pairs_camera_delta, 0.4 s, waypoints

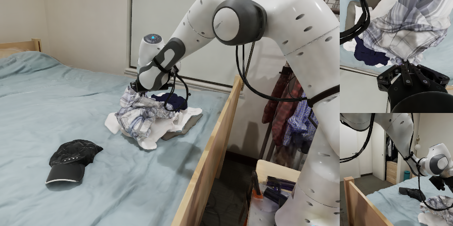R -137 -95 1102, -22 53 82, -94 11 -32, 9. Camera 581, 9 -90 -42

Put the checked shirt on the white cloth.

position x=+21 y=+7 z=+12 rotation rx=-0.5 ry=-0.7 rz=-1.0 grip=-9
